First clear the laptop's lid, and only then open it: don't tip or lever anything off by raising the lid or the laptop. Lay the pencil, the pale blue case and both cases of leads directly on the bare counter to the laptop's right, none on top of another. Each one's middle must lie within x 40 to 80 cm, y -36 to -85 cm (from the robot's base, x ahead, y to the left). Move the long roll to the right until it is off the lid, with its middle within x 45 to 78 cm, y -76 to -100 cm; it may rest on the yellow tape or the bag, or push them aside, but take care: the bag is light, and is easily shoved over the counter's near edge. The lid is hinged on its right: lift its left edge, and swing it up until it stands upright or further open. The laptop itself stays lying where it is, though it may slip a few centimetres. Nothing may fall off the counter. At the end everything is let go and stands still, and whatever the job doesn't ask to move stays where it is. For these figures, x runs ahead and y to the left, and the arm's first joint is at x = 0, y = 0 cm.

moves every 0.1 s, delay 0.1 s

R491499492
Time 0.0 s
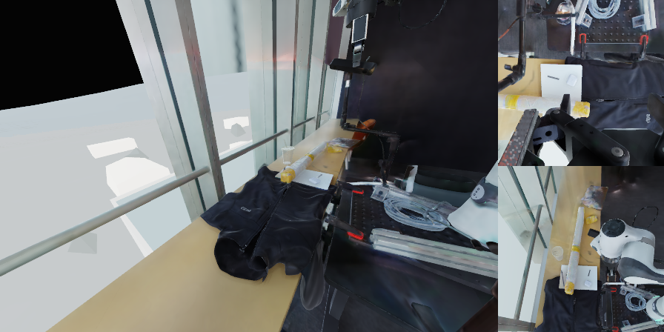C525 R592482393508599491445497417088e663427307

R484498486
R481497483
R491498492
R493498494
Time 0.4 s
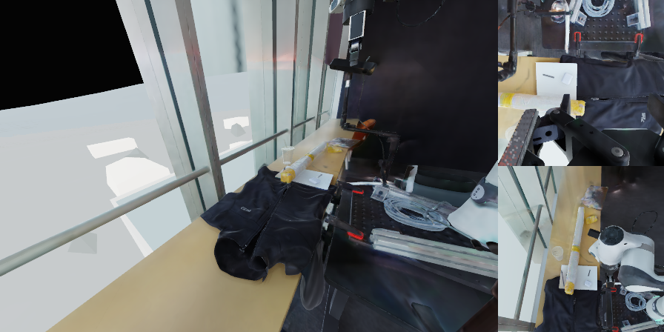C525 R587482388508599492445498417088e662427307

R492498493
R490498492
R493498494
R494499495
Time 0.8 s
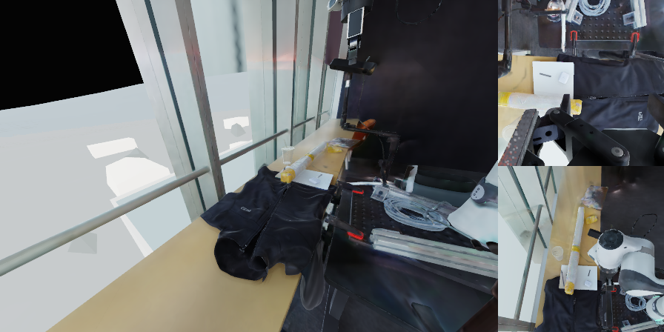C525 R584481386508599492445497417088e662427307

R494499495
R494499494
R494498495
R496498497
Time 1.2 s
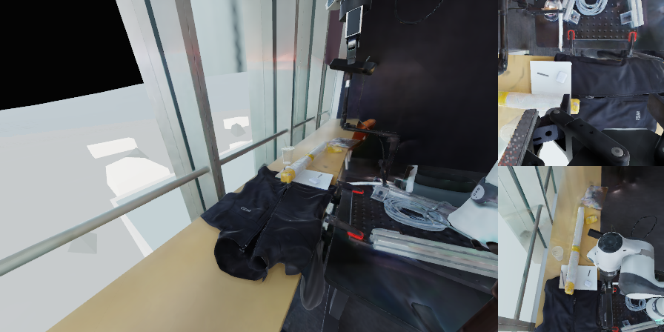C525 R582481384508599492445497417087e662427307

R498499499
hold
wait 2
R497502500499499500500e498500502
R491509503497497500500e494499509
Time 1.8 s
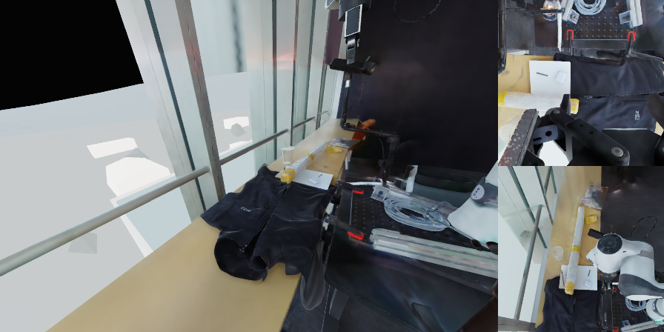C525 R581481383508599492445497417087e661427308

R483521506495493501500e487498518
R474534510492490501500e479497527
R468545510491487501500e472498532
R463555510490485500500e463501535
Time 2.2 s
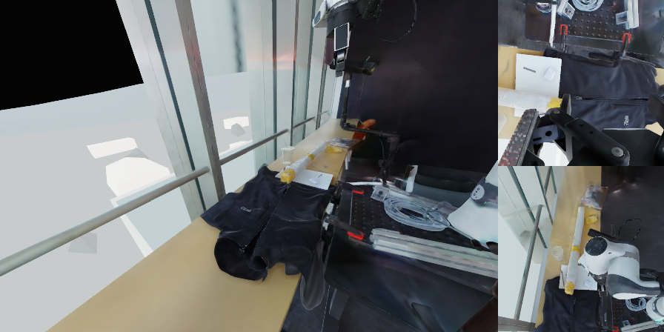C525 R573491385508598484455489411087e655426315

R461564509491484500500e454505534
R462573507491483499500e446509531
R464580505493482498500e440515526
R468585504494481496500e434521519
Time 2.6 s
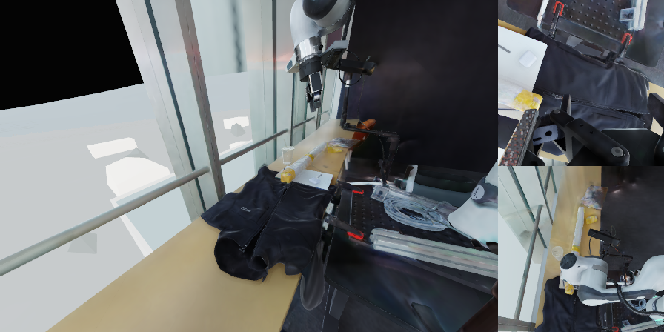C525 R559520388515595473477477405087e635429327

R474586505498481495500e430527506
R481584509501480495500e429533494
R488581514504478495500e432538485
R493570517506477494500e438542476
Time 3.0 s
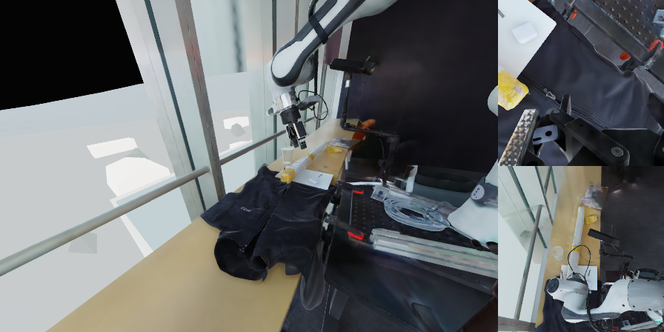C525 R549556390530593478504476403087e608441330

R493556521509476493500e445545467
R492543525511475493500e452547461
R490529528512475493500e461547457
R486514527513475493500e471545455
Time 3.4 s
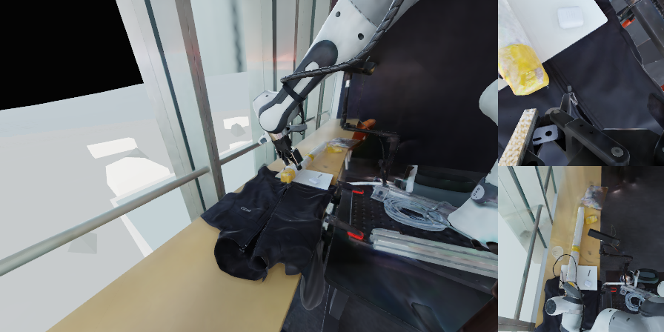C525 R546578399544590504537486408087e586459317

R481502525513476494500e479542456
R478494521512477494500e486538459
R478489516511480495500e491534465
R479488512510484496500e495527472
